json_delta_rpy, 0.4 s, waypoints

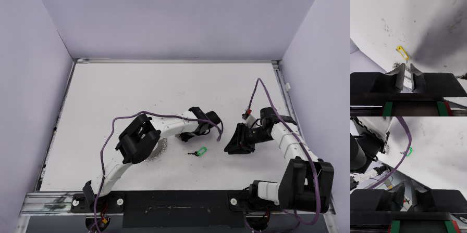R 181 -208 109, 14 66 -74, -15 -72 -68, 15. L 298 -6 27, 44 26 -86, -74 -44 -51, 15. Camera -172 9 946, 52 0 -86, -1 -100 0

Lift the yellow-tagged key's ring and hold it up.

{"right": {"position": {"x": 0.0, "y": -0.4, "z": 0.0}, "rotation": {"roll": -0.2, "pitch": -0.1, "yaw": 0.0}}, "left": {"position": {"x": 2.1, "y": 3.7, "z": -2.8}, "rotation": {"roll": 0.4, "pitch": 0.4, "yaw": 0.0}, "grip": 0.16}}
